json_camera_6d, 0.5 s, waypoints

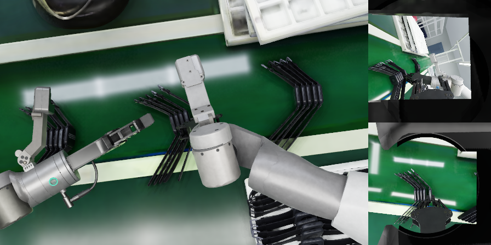R 28 -4 831, -6 -19 98, 95 -30 0, 9. L -65 -1 688, 86 -50 13, 12 -5 -99, 56. Camera 847, -7 -22 -97
{"right": {"position": [0.028, -0.004, 0.831], "rotation": [-0.291, -0.935, -0.201, 0.954, -0.298, 0.005], "gripper": 0.009}, "left": {"position": [-0.065, -0.001, 0.688], "rotation": [-0.500, -0.866, -0.017, 0.121, -0.051, -0.991], "gripper": 0.056}}

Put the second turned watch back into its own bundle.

{"right": {"position": [0.026, -0.001, 0.837], "rotation": [-0.290, -0.936, -0.199, 0.955, -0.297, 0.002], "gripper": 0.000}, "left": {"position": [-0.065, -0.001, 0.688], "rotation": [-0.500, -0.866, -0.017, 0.121, -0.051, -0.991], "gripper": 0.056}}
